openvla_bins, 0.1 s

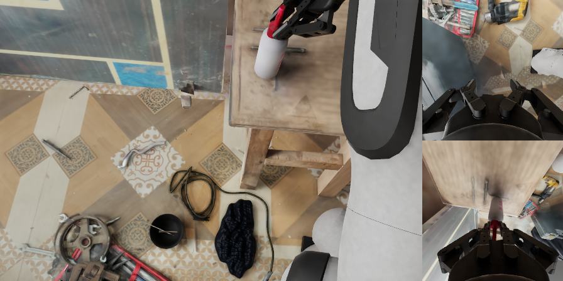R 113 -185 525, -48 30 82, 9 95 -30, 22. L -129 680 501, -4 41 91, 96 26 -7, 85. Camera 1057, 0 -40 -92

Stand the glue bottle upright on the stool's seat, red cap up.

128 128 127 126 126 127 184 128 128 128 128 128 128 255
